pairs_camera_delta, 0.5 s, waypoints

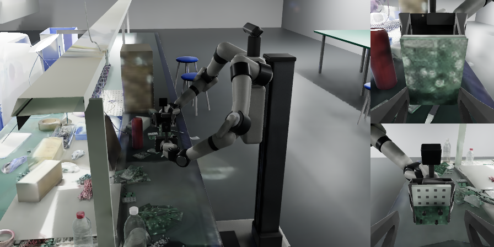R -101 6 1941, 11 34 -93, -99 3 -10, 74. L -95 68 1901, -10 -34 93, 99 -3 10, 54. Camera 828, 0 -94 -34

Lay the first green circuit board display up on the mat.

R: position x=+2 y=+7 z=-20 rotation rx=+0.5 ry=+0.6 rz=-0.3 grip=+1 | L: position x=+0 y=+0 z=+0 rotation rx=+0.1 ry=+0.0 rz=+0.0 grip=-8
